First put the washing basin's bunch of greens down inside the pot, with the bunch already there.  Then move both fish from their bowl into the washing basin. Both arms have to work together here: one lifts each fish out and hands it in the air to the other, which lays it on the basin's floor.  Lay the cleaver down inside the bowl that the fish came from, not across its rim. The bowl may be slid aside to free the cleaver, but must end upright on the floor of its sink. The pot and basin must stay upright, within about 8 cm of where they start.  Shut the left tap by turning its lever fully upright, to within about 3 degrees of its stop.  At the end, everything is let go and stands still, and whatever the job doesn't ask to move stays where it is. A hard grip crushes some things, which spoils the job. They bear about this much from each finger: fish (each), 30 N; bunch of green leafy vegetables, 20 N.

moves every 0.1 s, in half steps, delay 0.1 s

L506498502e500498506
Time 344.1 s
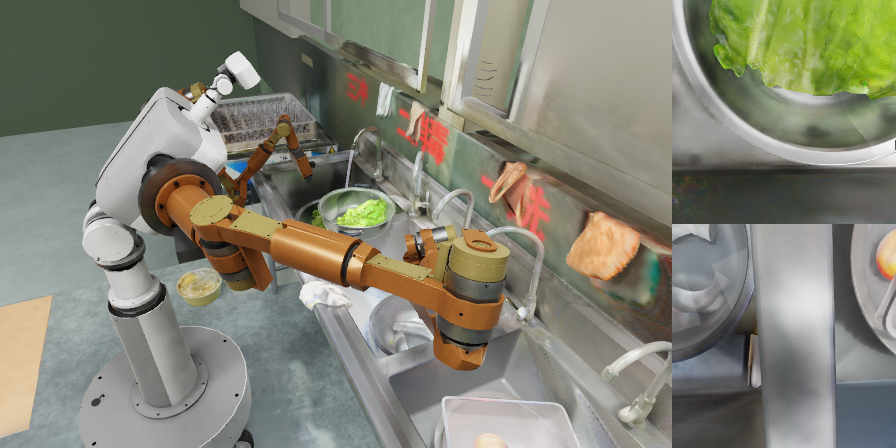C534 R559691413528596508533499405084e538591328 L475705624527596508534499406084e405701608

R499500504 L520494504502500494500e499494519
R499500504 L537486510504500489500e495488539
L554478515506500485500e494480560
L564476519505498483500e491472578
L567476516504498480500e484464590
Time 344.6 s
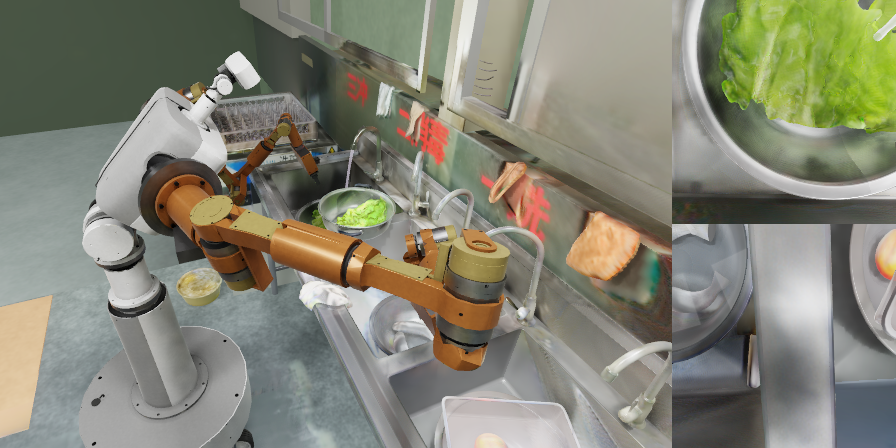C534 R559691413528596508533499405084e538591328 L483701628536593512537498407084e403698617

L567478511502498479500e480454600
L560486506497498481500e475442606
L551498503491496486500e472430609
L538510502485492490500e467420610
L523522502481488495500e463410606
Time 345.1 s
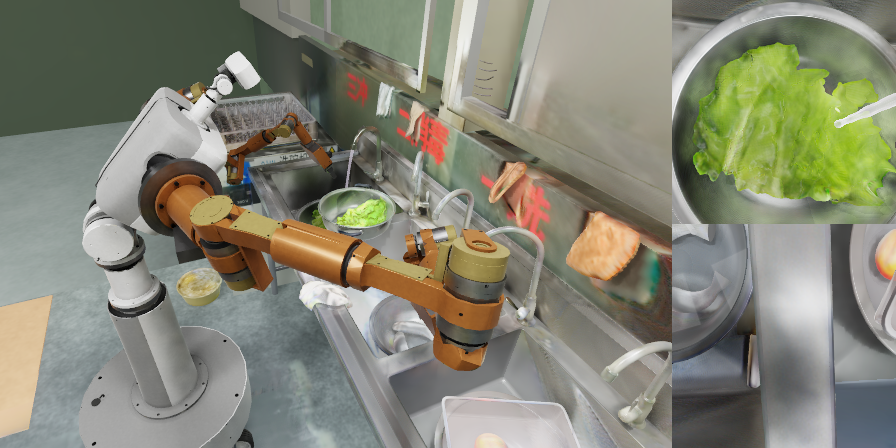C534 R559691413528596508533499405084e538591328 L500697630552585509542484411084e395680646

L505532509477486498500e459404598
L489540517473482502500e454398589
L474544528474476507500e456394579
L466544538473470509500e456394569
L459542544473468509500e456396556
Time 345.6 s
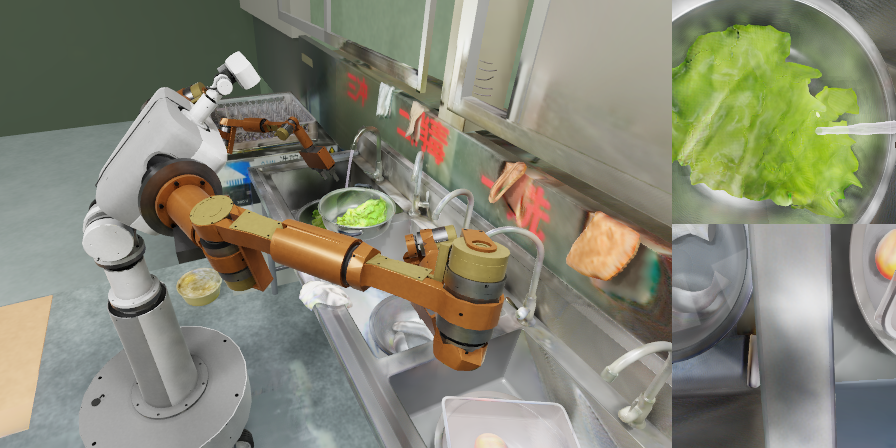C534 R559691413528596508533499405084e538591328 L497707634550587498559464428084e384655668

L456536551473466509500e458402546
L456528556476466508500e463412535
L460522553480468507500e468424526
L465518546485472505500e476438518
L473512537490480505500e480456512
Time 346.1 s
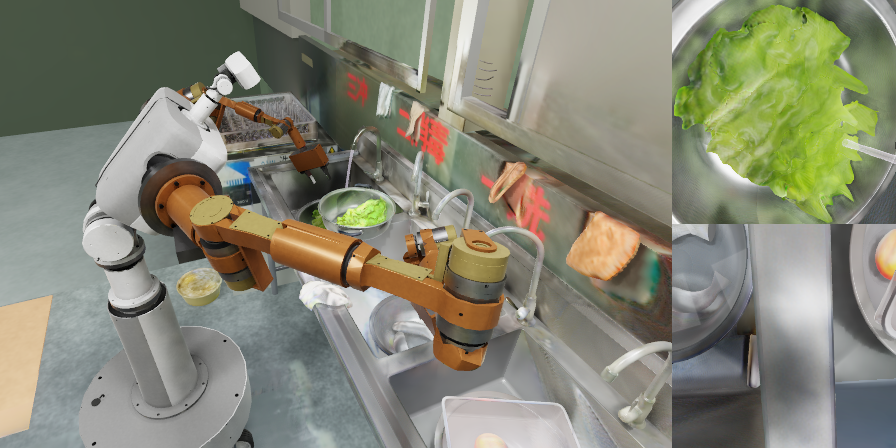C534 R559691413528596508533499405084e538591328 L487713647547588494579455458084e375634678

L485506522495488502500e490476505
L495504507e497492501
L498504499
L499504497
hold
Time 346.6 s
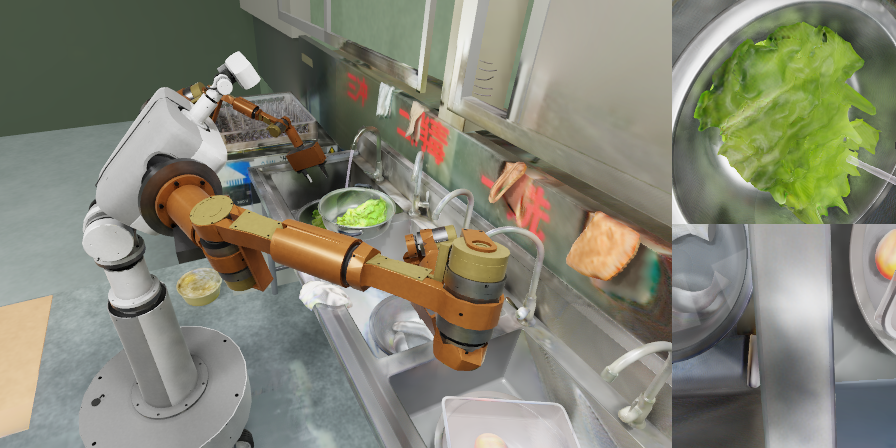C534 R559691413528596508533499405084e538591328 L485714650546589495582455464084e375630678

hold
L500504500
hold
L500512494497500503500e507506498
L504536480490494509500e523520496
L506564462483486515500e547538490
L513586441480484522500e573548484
L522594423478482528500e599552477
L534588413479480531500e619544470
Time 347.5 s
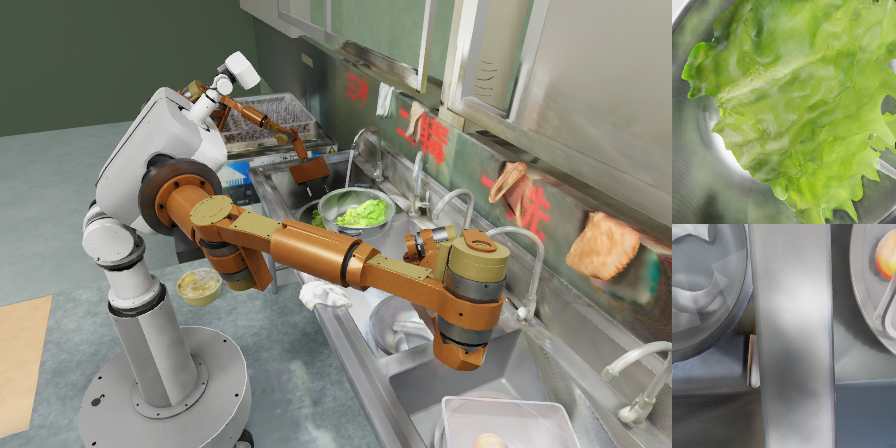C534 R559691413528596508533499405084e538591328 L486732638532594485592466481084e389637675

L541576413485482533500e632532464
L546556421492484531500e639514458
L550534438497484529500e636494455
L553516459503486525500e625480455
L551502475508488518500e605474458
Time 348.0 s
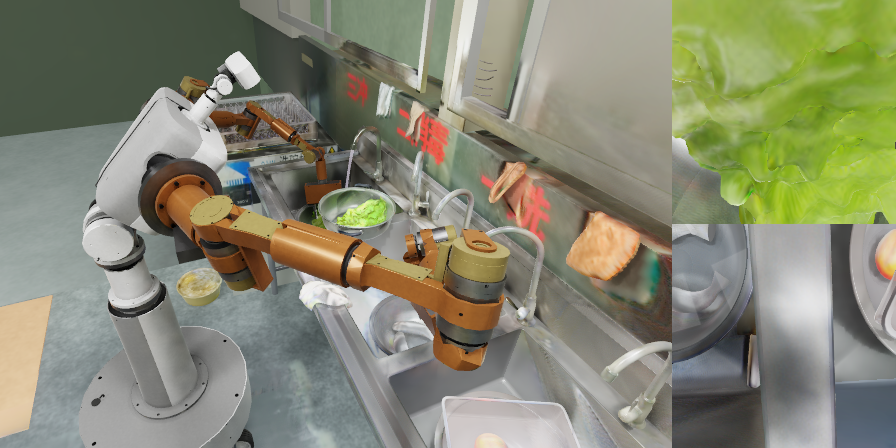C534 R559691413528596508533499405084e538591328 L496747621506598482600493499084e419641666

L540494486508490512500e578474466
L526492495506494507500e547480480
L512496498e519492490
L504500500
hold
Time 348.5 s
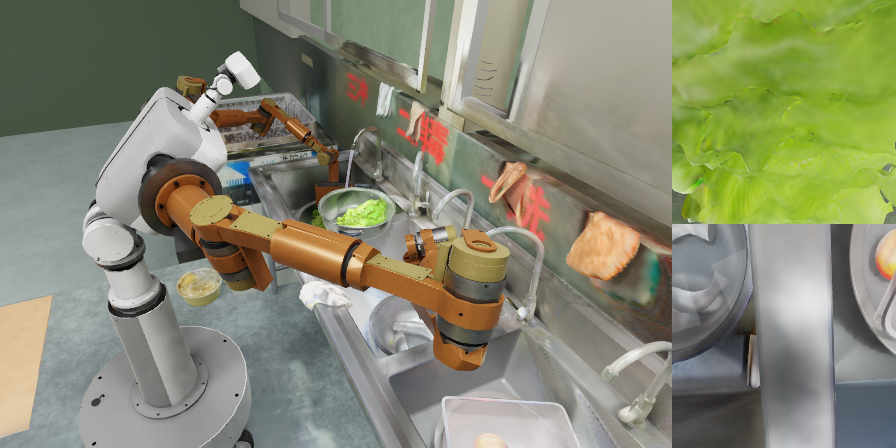C534 R559691413528596508533499405084e538591328 L502746619501599487600499503084e433637661

hold
hold
L499508497500500500461
L499516497500500500461
L499518497499500502480
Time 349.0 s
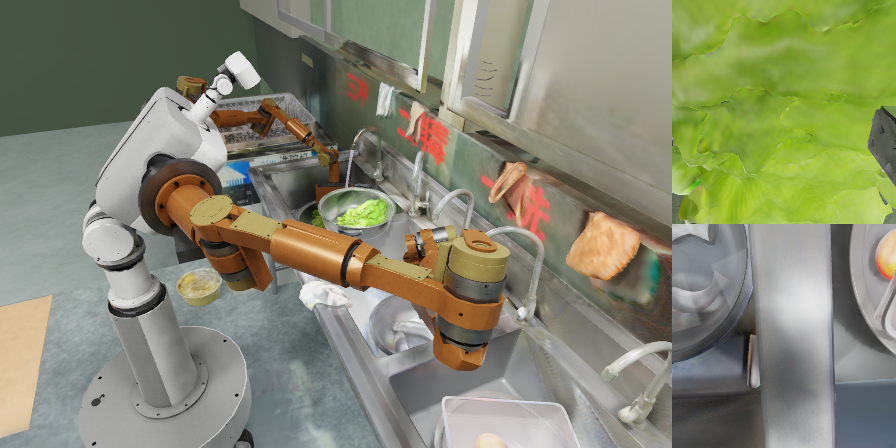C534 R559691413528596508533499405084e538591328 L502748619501599487600499504049e433638660

L501516498499500502495
L501516498
L499514497
L499508497
L501508498
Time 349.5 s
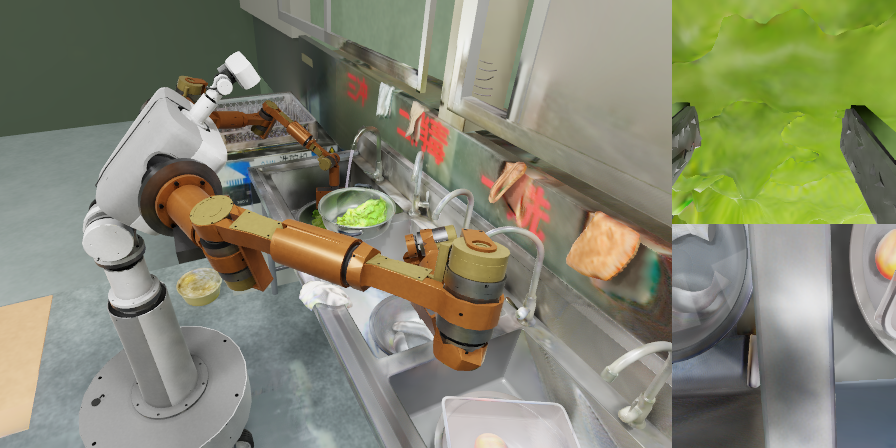C534 R559691413528596508533499405084e538591328 L502751618501599486600500504045e434640659

L500510500
L500510500
L500508500
L501508498
L501508498
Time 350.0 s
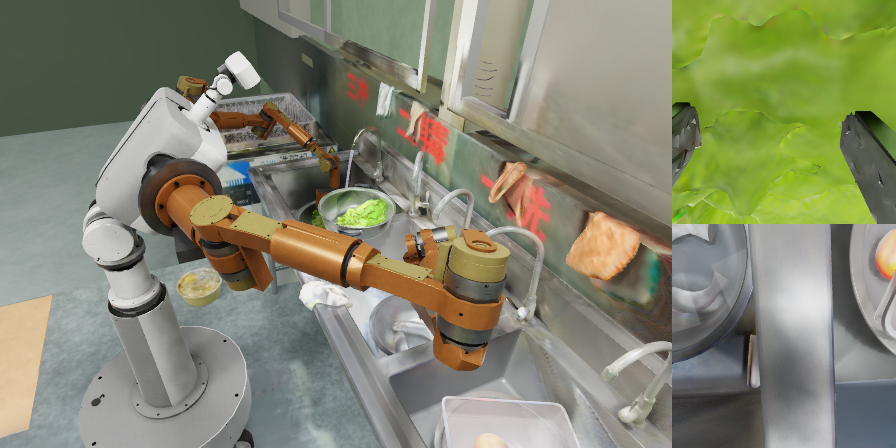C534 R559691413528596508533499405084e538591328 L502753618501599486600500504045e434641658

L501506498
L498506499
L500506500
L500506500
L500504500
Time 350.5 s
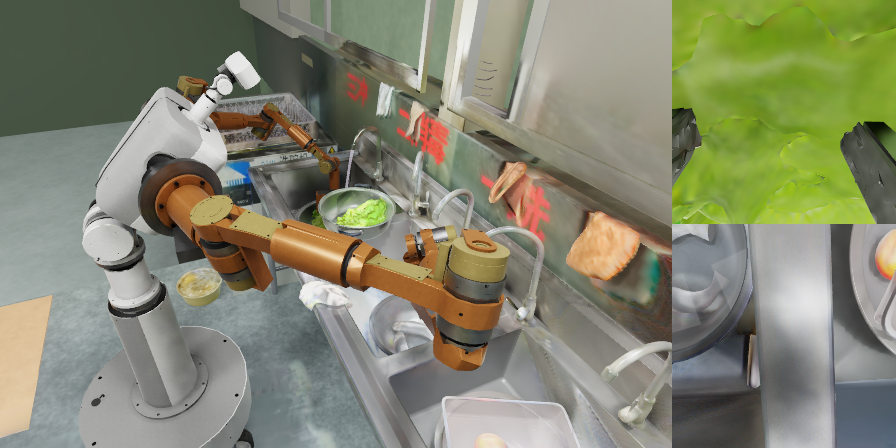C534 R559691413528596508533499405084e538591328 L502755618501599486600500504045e435641657

L500504500
L500506500
L501506498
L499506497
L500504500
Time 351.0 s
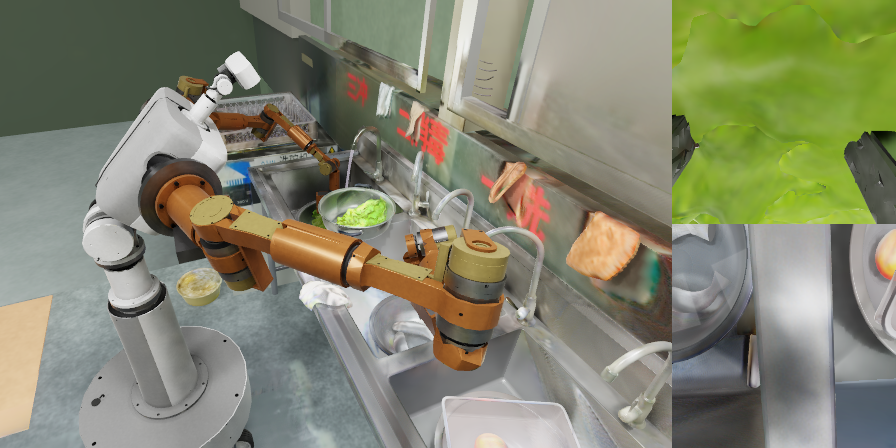C534 R559691413528596508533499405084e538591328 L502756618501599486600500504045e435642657

L500504500
L500506500
L500504500
hold
hold
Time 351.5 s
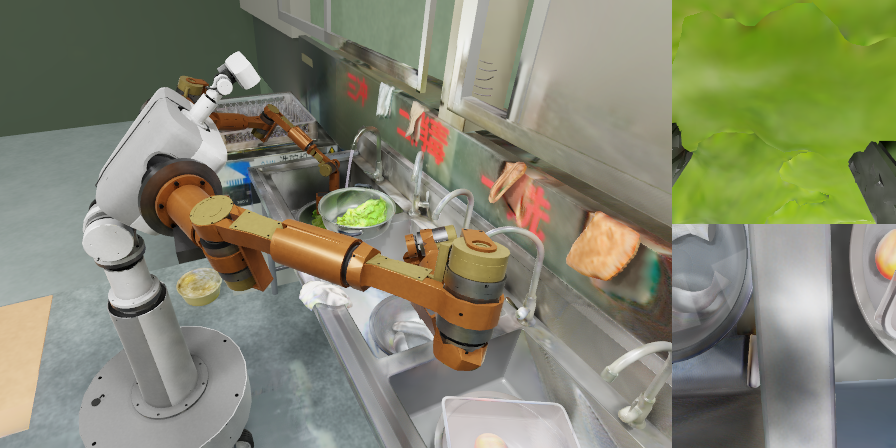C534 R559691413528596508533499405084e538591328 L502757618501599486600500504045e435643656

hold
hold
L500500500498500499477
L500500500498500499477
L498500499500500500491
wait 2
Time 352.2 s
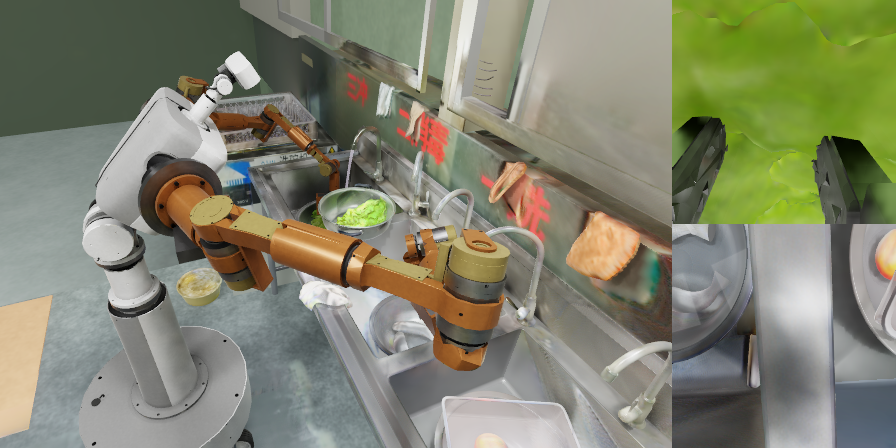C534 R559691413528596508533499405084e538591328 L503757617501599486600499503024e434642658

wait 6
L489472506
L478444513
L469418520
L463400522
L463392522
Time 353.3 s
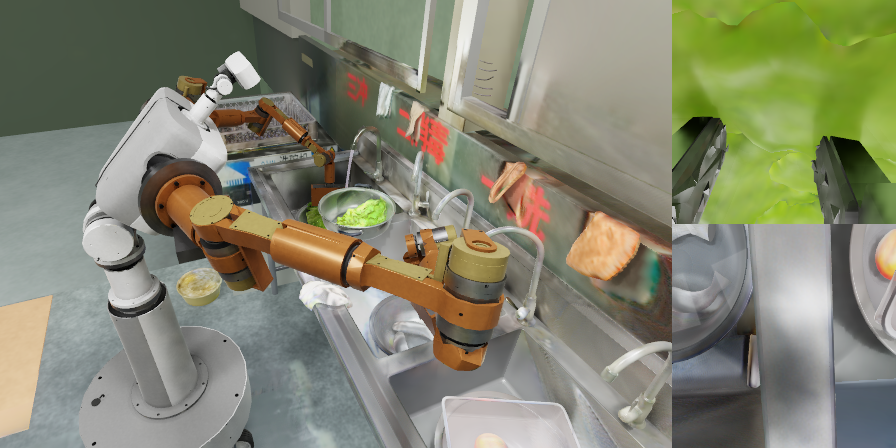C534 R559691413528596508533499405084e538591328 L496745620500599486600501503024e429636663

L466390517
L470388510
L474386505
L477386498
L479386494
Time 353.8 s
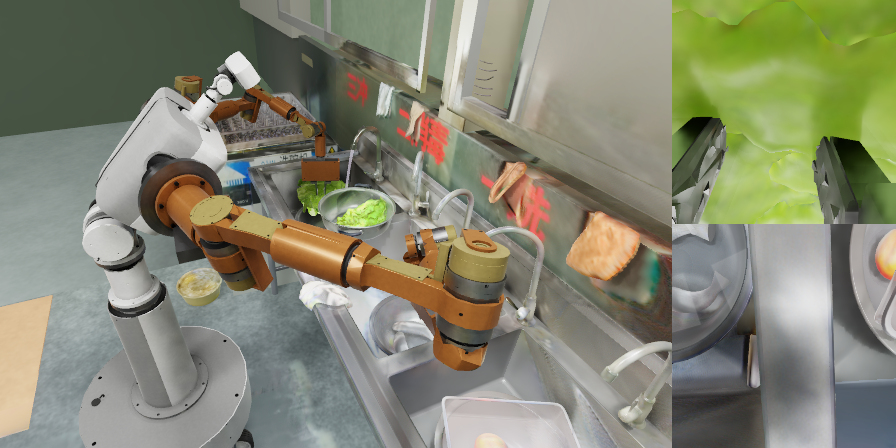C534 R559691413528596508533499405084e538591328 L487713622500599486600501503024e416623673

L480386486
L482386480
L483390467
L483394457
L483398446
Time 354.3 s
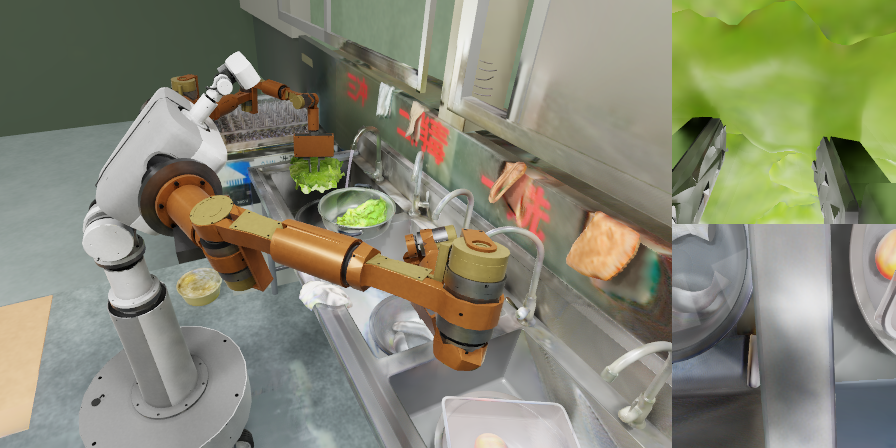C534 R559691413528596508533499405084e538591328 L481687617500599486600501504024e413616675

L486402438
L488414444
L489426451e538488485
L495460474e523500490
L501490492
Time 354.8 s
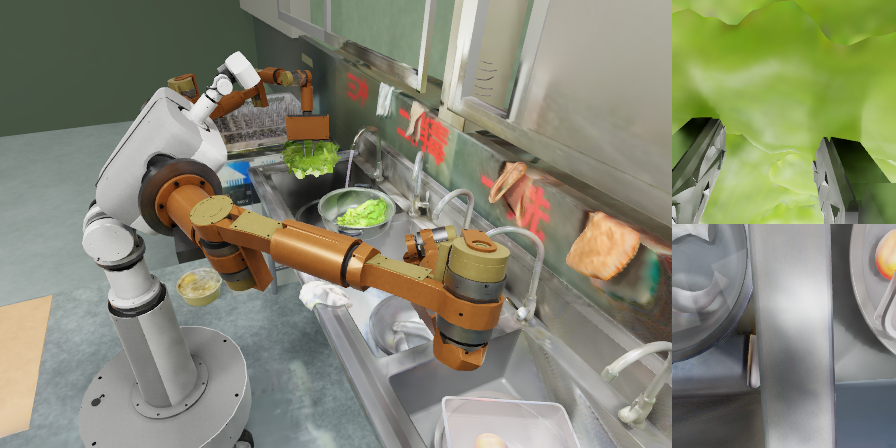C534 R559691413528596508533499405084e538591328 L478665603501599486600500504024e420611673

hold
hold
hold
hold
L510504485499500502500e516496493
L535512443494504504500e556484473
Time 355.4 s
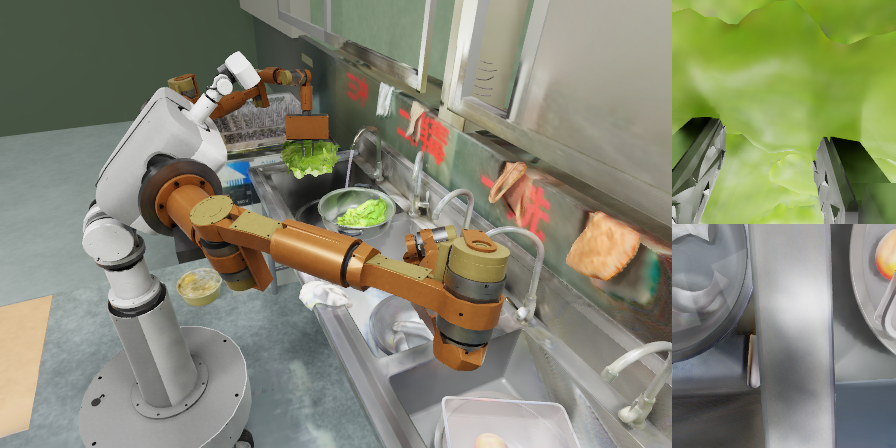C534 R559691413528596508533499405084e538591328 L478665602500599486600500504024e427609669

L568522393491506507500e602464443
L591530357490506509500e636444412
L603536343494504509500e648428382
L608540345501502503500e640416357
L607538364508498497500e618412347
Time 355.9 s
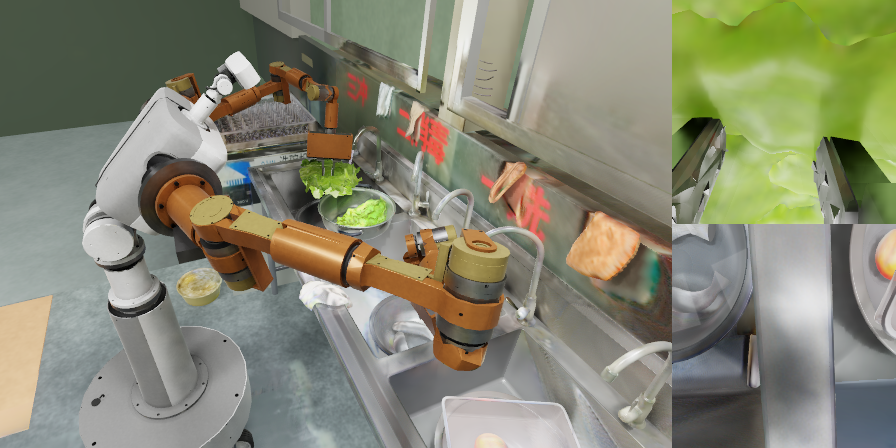C534 R559691413528596508533499405084e538591328 L502674566493598480600507500024e452597648

L602532394510496491500e590418353
L586522424511496489500e558434379
L554510457508498490500e533460423
L519502484e509484471
L503500497
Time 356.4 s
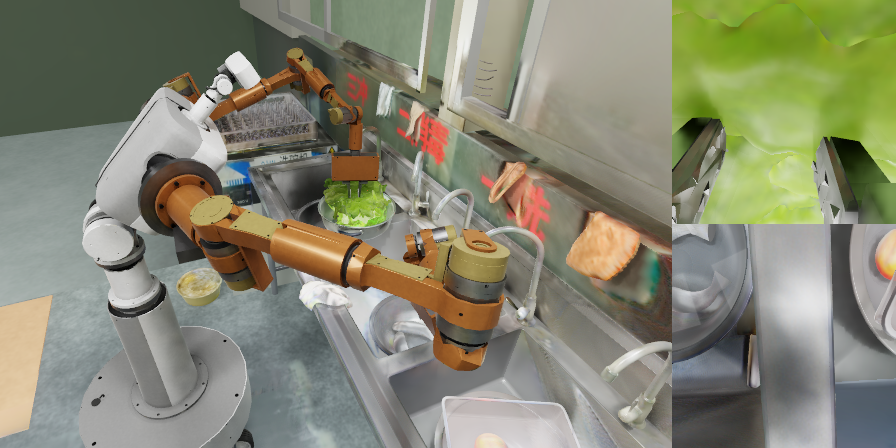C534 R559691413528596508533499405084e538591328 L519680550500599486600500503024e470582622

hold
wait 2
L497514497e502492490
L497546492499500502500e509474465
L500566500e512460447
L504552506e509466454
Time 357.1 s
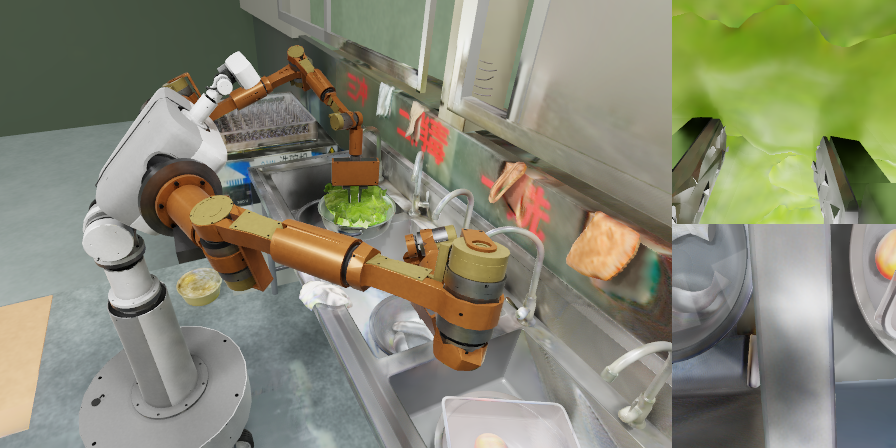C534 R559691413528596508533499405084e538591328 L519688548499599486600501503024e471579618

L504520506e504484480
L501504503
hold
hold
hold
L500500500501500498536
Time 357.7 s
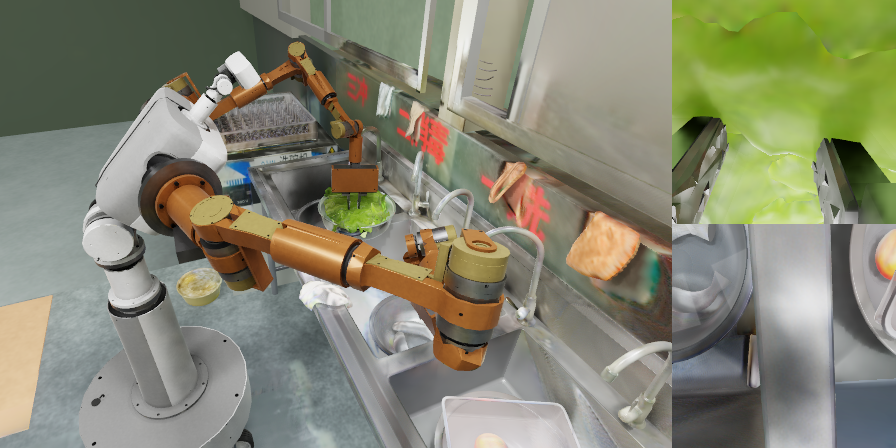C534 R559691413528596508533499405084e538591328 L519691549499599486600501503024e472576613

L500500500501500498536
L502500501500500500518
hold
hold
hold
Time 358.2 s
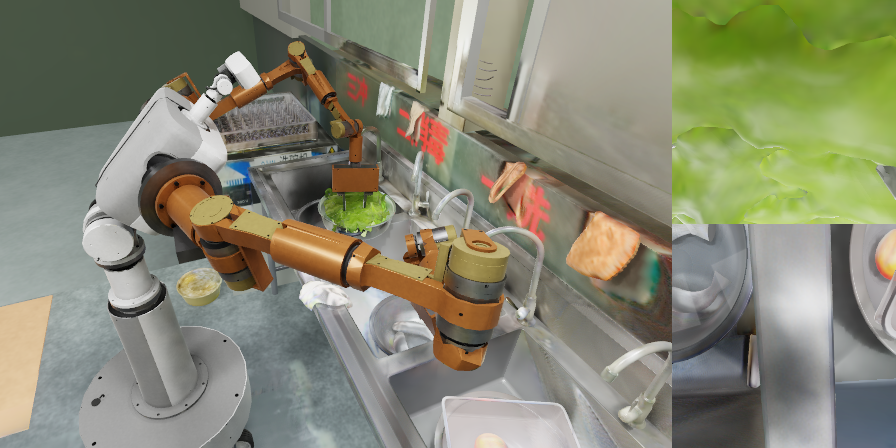C534 R559691413528596508533499405084e538591328 L520691549500599486600500503060e471574614

L499472502
L500444506
L502422505494498498500
L502414501491496496500
L501428496478494496500
L500446494468492494500
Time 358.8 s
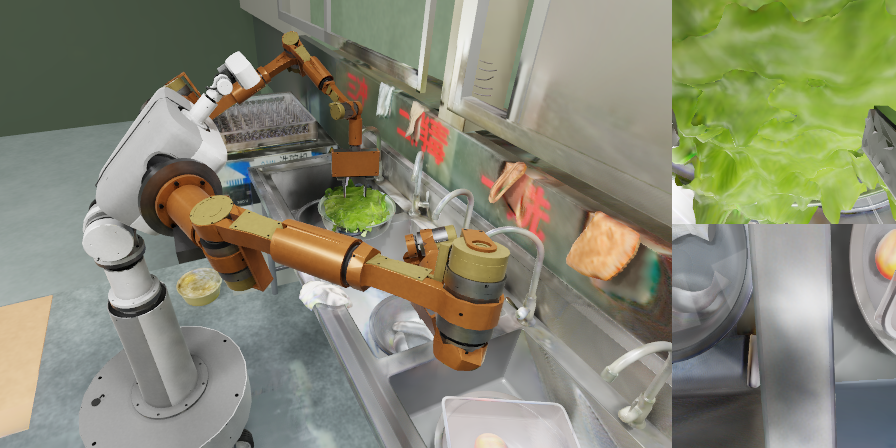C534 R559691413528596508533499405084e538591328 L520672549503597478600498505060e465569622

L499454491466490493500
L499454491466490493500
L500454489464492492500
L500454489464492492500
L500456489466490493500
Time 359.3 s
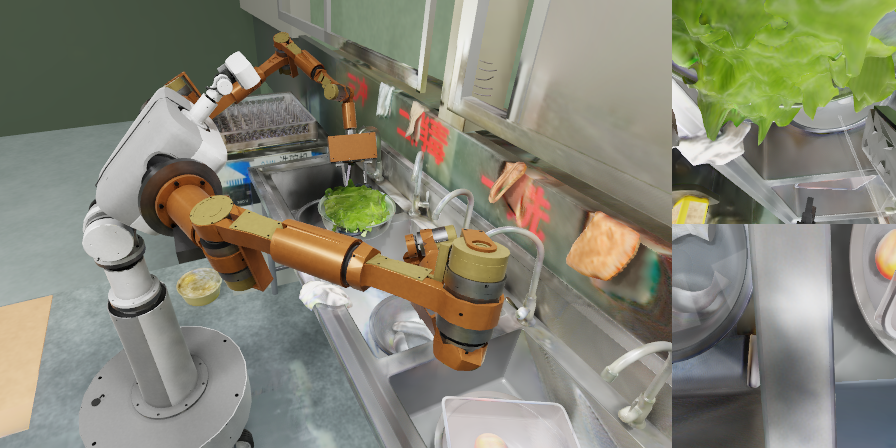C534 R559691413528596508533499405084e538591328 L520661547512585449599495515060e455574641

L501454487466490493500
L499456487466490493500
L498456488466490493500
L500456489464490492500
L500456489464490494500
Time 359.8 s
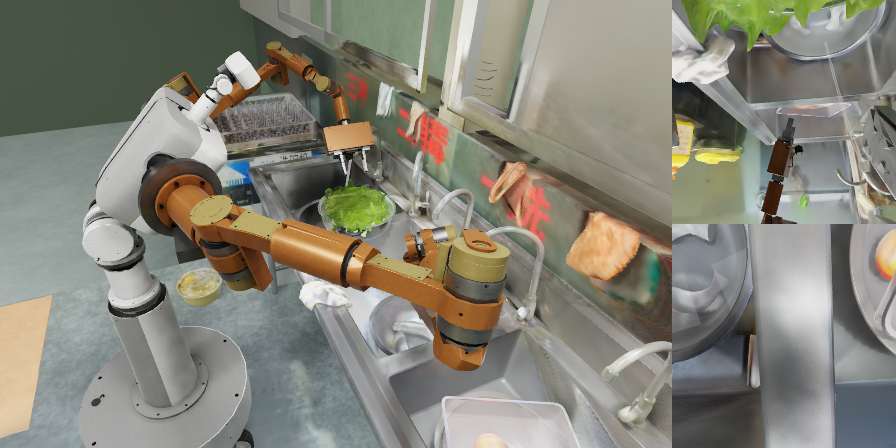C534 R559691413528596508533499405084e538591328 L520648543523564426597494525060e446586655

L499456491465492495500
L499456491466492493500
L500456489466490493500
L498458488465490495500
L498458488465490495500
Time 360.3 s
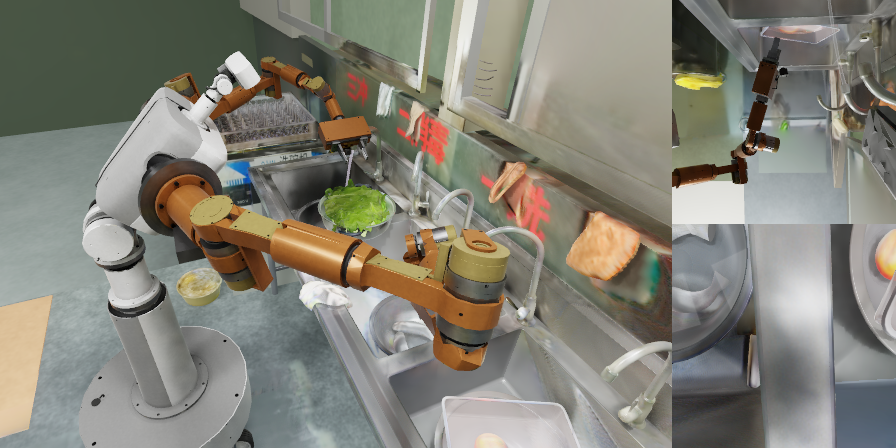C534 R559691413528596508533499405084e538591328 L520637540532539414594497533060e439599662

L499458491465490495500
L500478496480496496500e486560507
Le496530500
hold
hold
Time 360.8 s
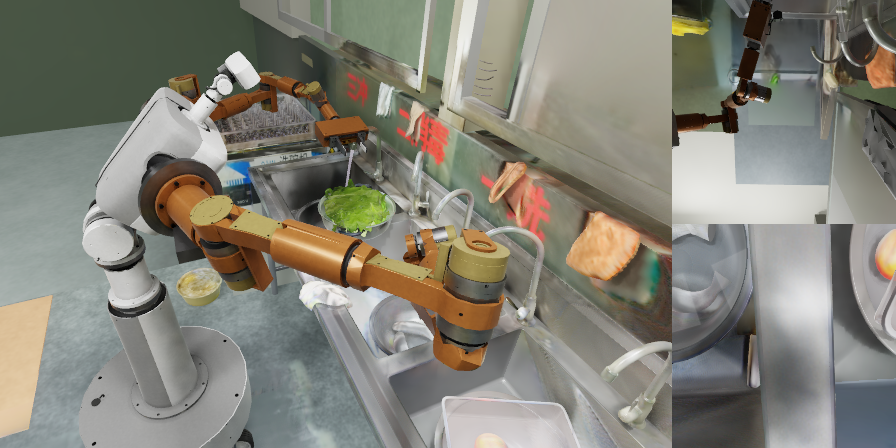C534 R559691413528596508533499405084e538591329 L519631539537521409593500537060e435612665

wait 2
R500502500498498499500e503500503
R501506503494490500500e510498513
R503510508488478497500e518496526
R503514510480466496500e525496540
R502518512475458497500e531496551
R502522516472452495500e534496561
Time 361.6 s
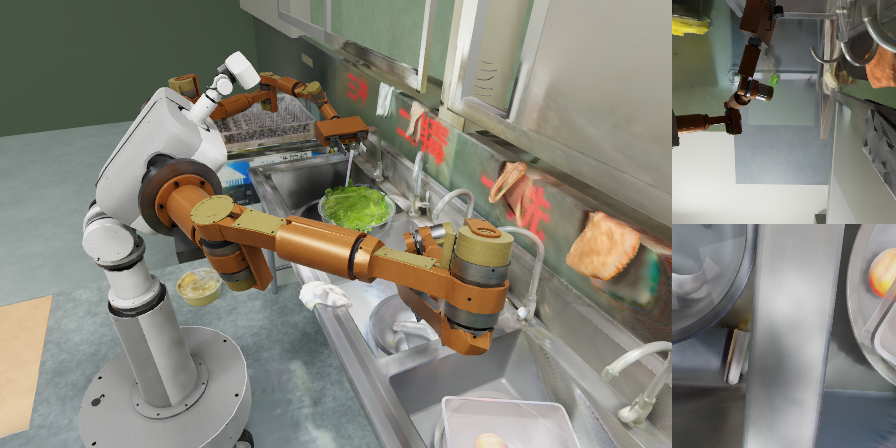C534 R560694415529596503553486417084e543590337 L519631539537521409593500538060e435612665

R503522520469444496500e536496572
R501526524467440498500e538498579
R501526526465438497500e535504585
R499526530462434498500e533508590
R498526533464434499500e528508593
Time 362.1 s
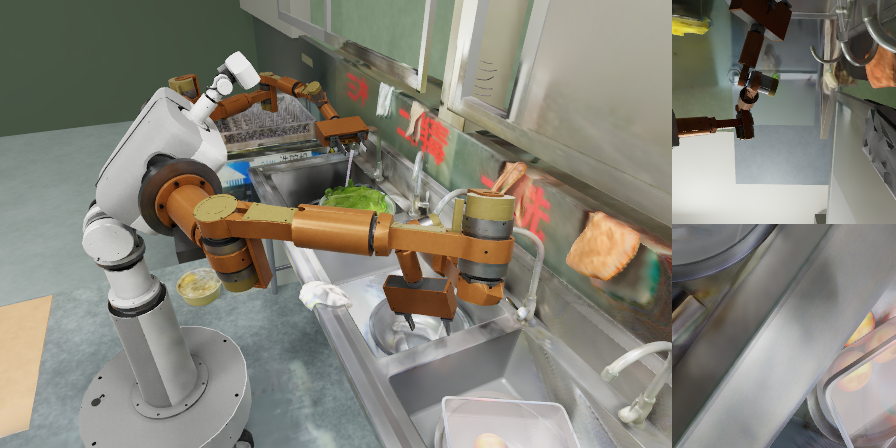C534 R561700421534594490587465467084e551590356 L519631539537521409593500538060e435612665

R494526536464436499500e524510591
R493524534466440499500e521514590
R491524535467444502500e515516583
R491520533470450501500e511516575
R490518531474456501500e507514565
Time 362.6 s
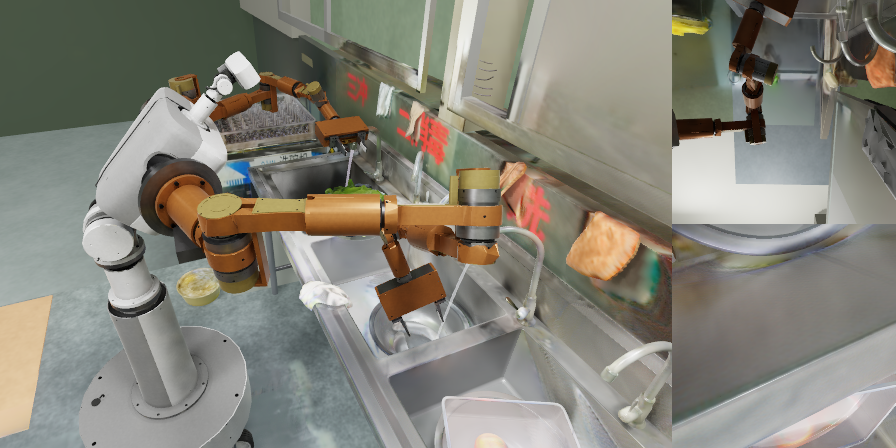C534 R560705429541590482590464523084e556593376 L519631539537521409593500538060e435612665

R492514525480464501500e503510553
R493512519485474500500e502508537
R496506511491484501500e502506522
R499504504497494501500e499502508
hold
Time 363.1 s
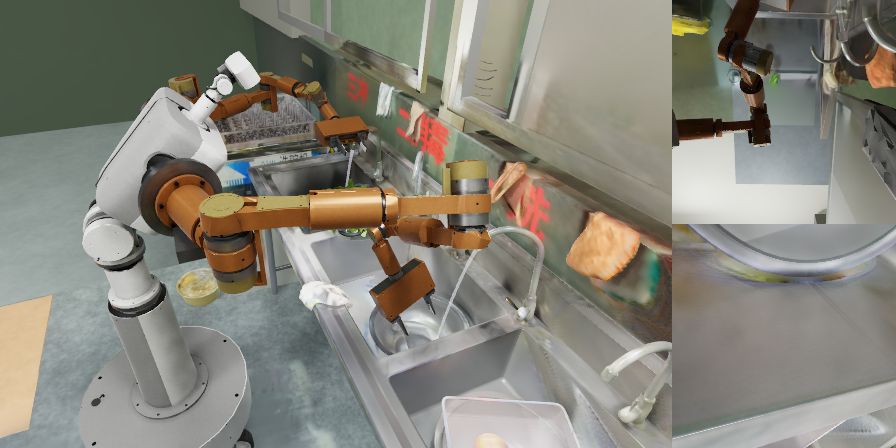C534 R559708434545587480581470550084e557595387 L519631539537521409593500538060e435612665

hold
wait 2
R500502504e500502504
R504510512499496504500e501508509
R506522524497494507500e502516512
R509534536496492511500e502526518
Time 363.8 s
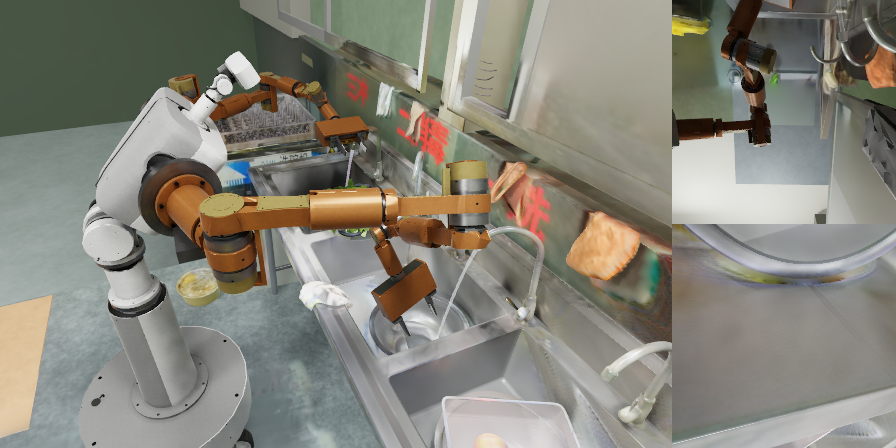C534 R560710435543588480581472552084e557597388 L519631539537521409593500538060e435612665

R512544546496488516500e501534520
R514550551498486516500e500538522
R517556556499484519500e499544525
R517560560501482520500e498548527
R521564562502482518500e495552528
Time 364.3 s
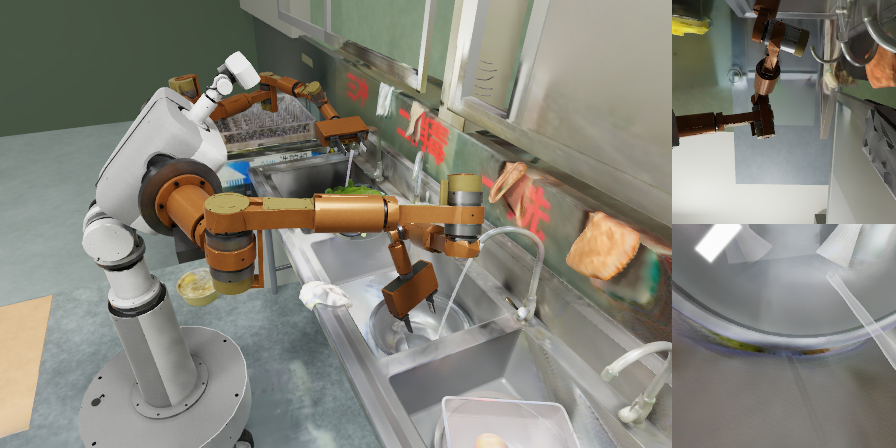C534 R565723450531594483576486564084e557607394 L519631539537521409593500538060e435612665

R521566560502482518500e493556529
R522566558503484519500e492558527
R524566554507484516500e490556524
R524564548507484514500e489554522
R523560539506486511500e487552521
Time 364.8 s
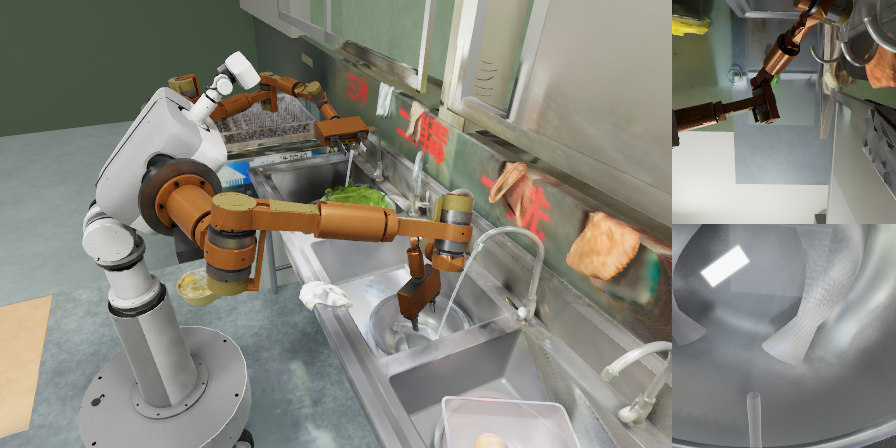C534 R572740465519598492565494576084e555620401 L519631539537521409593500538060e435612665

R522554532505488509500e488546519
R520548525506488507500e488540515
R517540517507490505500e490532509
R513530510503494503500e493524508
R506516507e495516507
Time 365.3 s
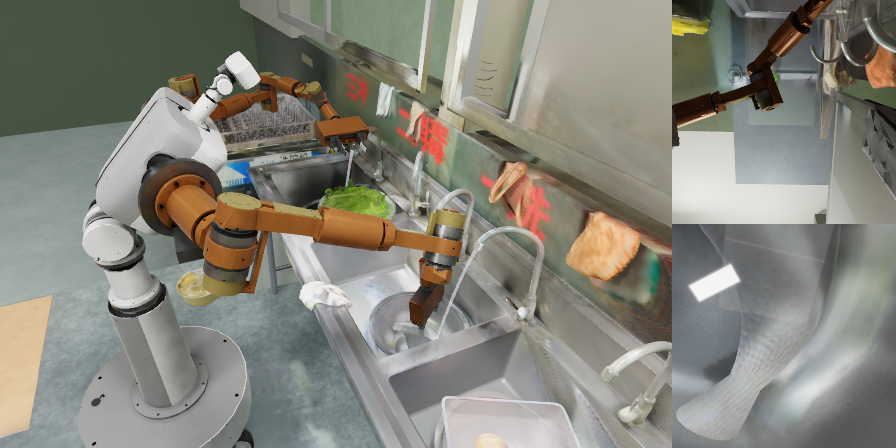C534 R577751470514599498558494581084e553630404 L519631539537521409593500538060e435612665

R501506503e497506501
hold
hold
hold
hold
R497508501502498501479
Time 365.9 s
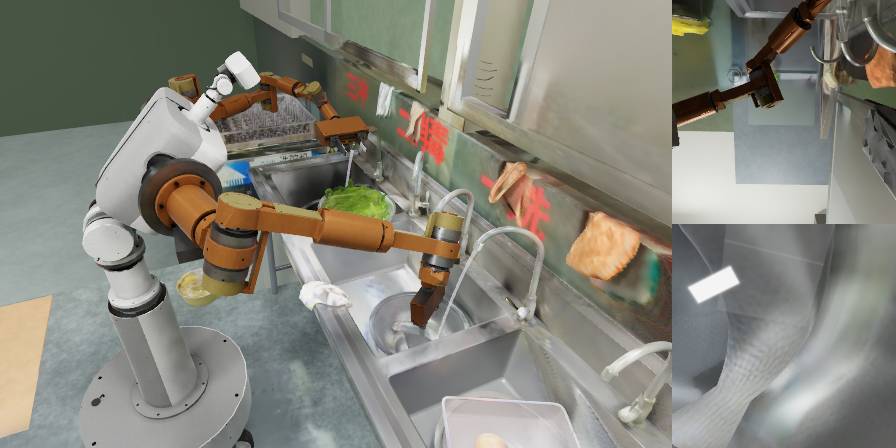C534 R577752471513599498558494581084e552631405 L519631539537521409593500538060e435612665

R493514502502498501479
R494516500500498500493
R494514500
R493514502
R496512500
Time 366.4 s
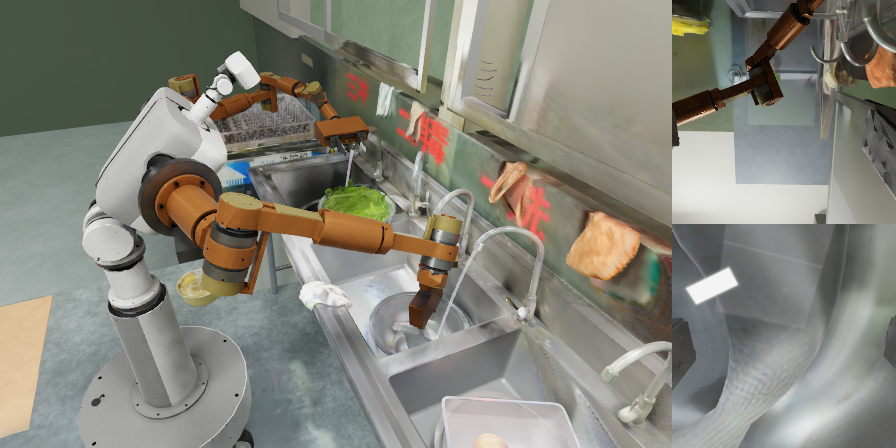C534 R576756472513599499556493582066e552633405 L519631539537521409593500538060e435612665

R497510501
R498510499
R498510499
R500508500
R500508500
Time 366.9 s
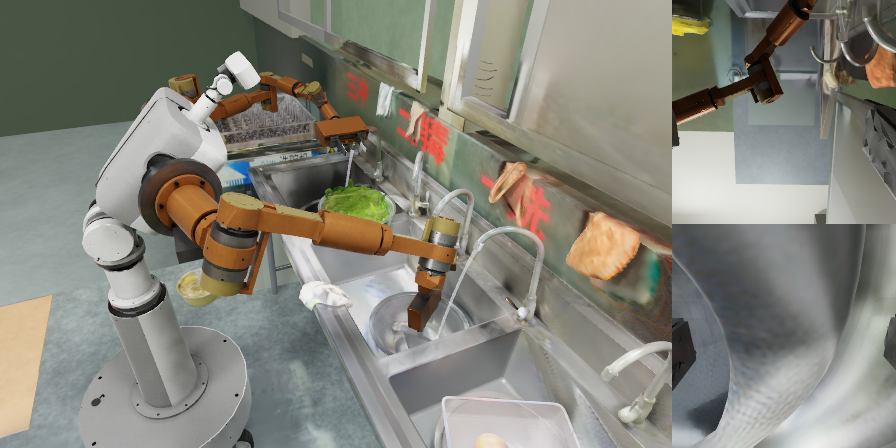C534 R575758471513599499556493582065e551635406 L519631539537521409593500538060e435612665

R500508500
R500506500
R500504500
R497506501
R498506499
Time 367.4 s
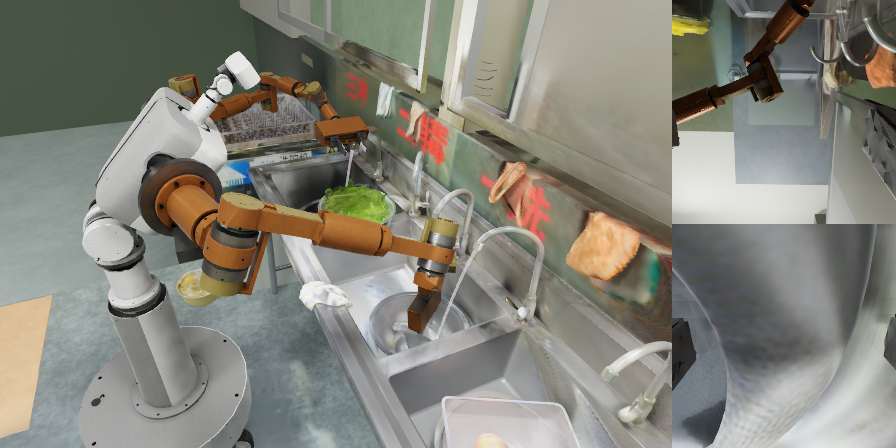C534 R575760471513599499556493582065e551636407 L519631539537521409593500538060e435612665

R500506500
R500504500
R500504500
R500504500
R498506499
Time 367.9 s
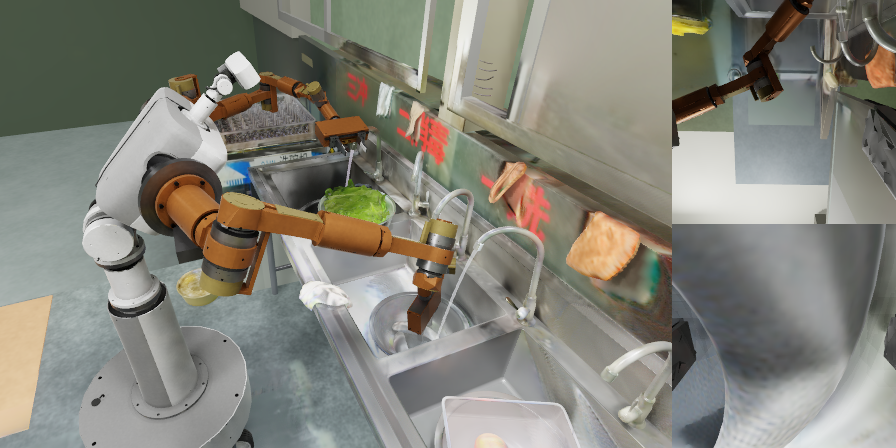C534 R575761471513599499556493582065e550637407 L519631539537521409593500538060e435612665

R499506502
R500506500
hold
hold
hold
